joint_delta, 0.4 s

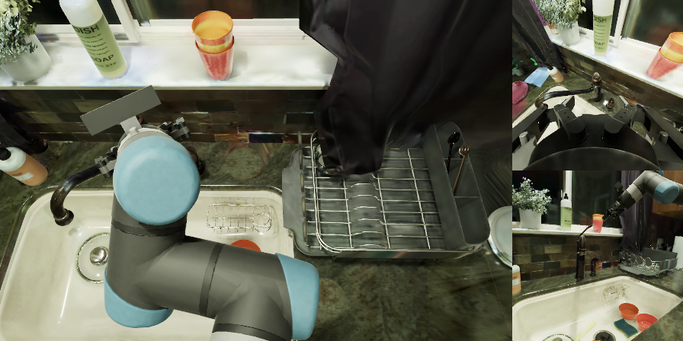R joints -192 -86 98 -137 -61 -34, 655 124 349, 60 38 -71, 53 -85 0, 85. Camera 358 -74 823, 45 1 -89, 1 -100 -1

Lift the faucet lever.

R499497504497499499501
